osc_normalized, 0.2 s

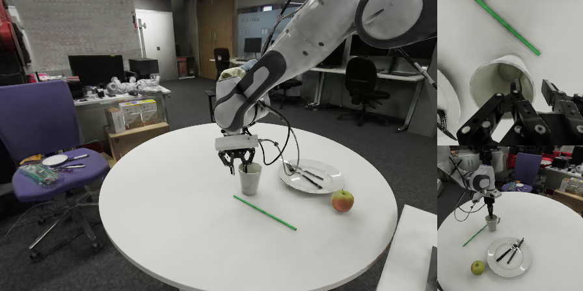R 638 -21 91, -9 -8 -99, 77 63 -12, 37. Camera 174 563 555, 63 -65 -43, -72 -69 -2

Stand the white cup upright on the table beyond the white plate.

[0.007, -0.001, -0.008, 0.000, 0.000, 0.000, 1.00]
